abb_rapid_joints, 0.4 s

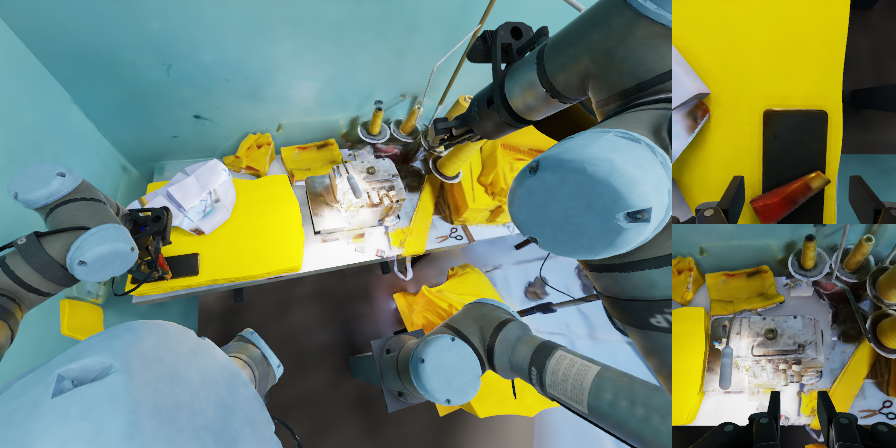R joints -73 -55 -111 -78 83 16, 378 -308 431, 47 0 -88, -1 -100 -1, 32. L joints -57 -82 -132 -58 87 123, 379 321 113, -1 -9 -100, -100 -1 1, 80. Camera 69 4 740, 46 -19 -86, -22 -97 10
T_ROB_R: MoveAbsJ [-72.6,-55.0,-110.6,-78.3,83.2,15.9], vmax, fine, tool0;
T_ROB_R: g_MoveTo 32.1;
T_ROB_L: MoveAbsJ [-56.5,-81.8,-132.1,-57.5,86.8,122.8], vmax, fine, tool0;
T_ROB_L: g_MoveTo 80.5;

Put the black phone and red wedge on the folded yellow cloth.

T_ROB_R: MoveAbsJ [-72.6,-55.1,-110.7,-78.4,83.2,15.9], vmax, fine, tool0;
T_ROB_R: g_MoveTo 31.6;
T_ROB_L: MoveAbsJ [-56.8,-82.9,-133.4,-55.1,86.8,122.6], vmax, fine, tool0;
T_ROB_L: g_MoveTo 80.8;
